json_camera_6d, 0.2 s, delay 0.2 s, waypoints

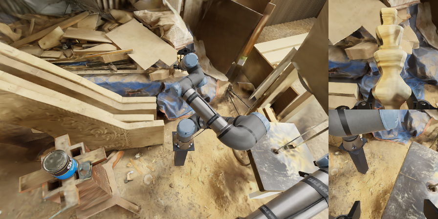R 580 239 680, -25 5 97, 90 -37 25, 87. L 126 -301 1205, -6 -11 99, 100 -7 5, 46. Camera 1698, 0 -58 -82
{"right": {"position": [0.580, 0.239, 0.680], "rotation": [-0.367, -0.929, -0.045, 0.896, -0.366, 0.252], "gripper": 0.087}, "left": {"position": [0.126, -0.301, 1.205], "rotation": [-0.067, -0.991, -0.113, 0.996, -0.072, 0.049], "gripper": 0.046}}

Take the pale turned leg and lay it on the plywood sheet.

{"right": {"position": [0.580, 0.239, 0.679], "rotation": [-0.364, -0.931, -0.040, 0.896, -0.362, 0.256], "gripper": 0.088}, "left": {"position": [0.106, -0.337, 1.212], "rotation": [-0.059, -0.992, -0.116, 0.997, -0.064, 0.044], "gripper": 0.007}}
